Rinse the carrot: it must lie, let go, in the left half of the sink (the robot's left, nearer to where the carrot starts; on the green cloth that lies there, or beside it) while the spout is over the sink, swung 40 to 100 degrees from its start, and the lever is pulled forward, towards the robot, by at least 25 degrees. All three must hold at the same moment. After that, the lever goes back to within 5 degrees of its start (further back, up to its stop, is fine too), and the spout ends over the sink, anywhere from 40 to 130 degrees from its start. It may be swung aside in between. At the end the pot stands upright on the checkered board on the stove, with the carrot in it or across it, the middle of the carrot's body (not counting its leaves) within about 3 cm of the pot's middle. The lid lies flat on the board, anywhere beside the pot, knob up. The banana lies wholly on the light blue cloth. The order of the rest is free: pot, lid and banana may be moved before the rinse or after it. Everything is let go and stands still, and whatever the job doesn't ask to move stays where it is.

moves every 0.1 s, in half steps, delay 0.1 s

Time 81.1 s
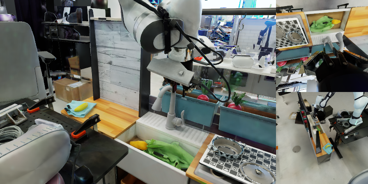C524 R540574408511590542418484555033e456451327

R551582552520464499500
R546582556517466500500
R544580557517466500500
R537580552511476498500
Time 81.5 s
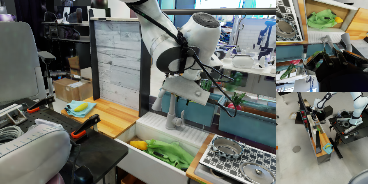C524 R544585415501585552409479537032e464468323

R532578549507486497500
R524570543502494497500
R516560540
R515550532496496495500
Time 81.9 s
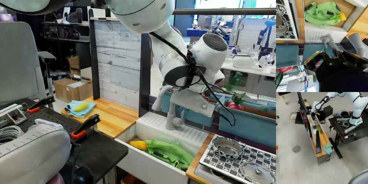C524 R547594421498583556408476531032e467480325

R514542522495498494500
R513538513493498495500
R511530505493498495500
R509530504493498495500
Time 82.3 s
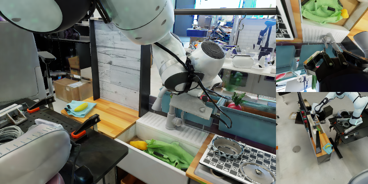C524 R547598425498582557408476530032e468485328

R508530503493498495500
R507532505492498494500e501512530
R505534506492498494500e501512530
R505530506492498494500
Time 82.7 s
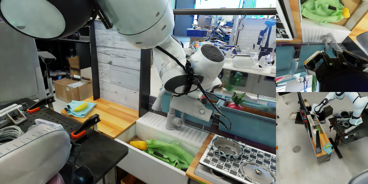C524 R548600426497582557408477530032e468487329

R507522505493500495500
R509516501495500497500
R508514498
R507514497
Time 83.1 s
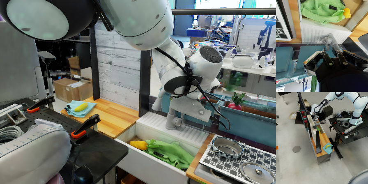C524 R548601427498583556407477530032e469488331

R506514499
R503512499
R503508502
R503504502
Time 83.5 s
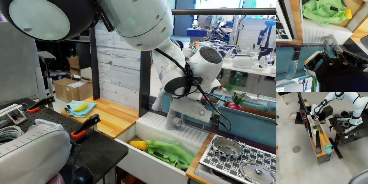C524 R548603426498584555407478530032e469488332

hold
hold
hold
hold
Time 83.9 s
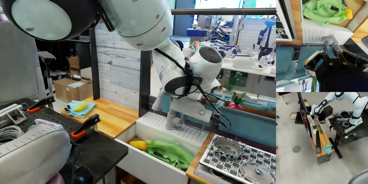C524 R548603426498584554407479530032e469488333

hold
hold
R500500500500502500469
R498498499500500500469
R498498499500500500472
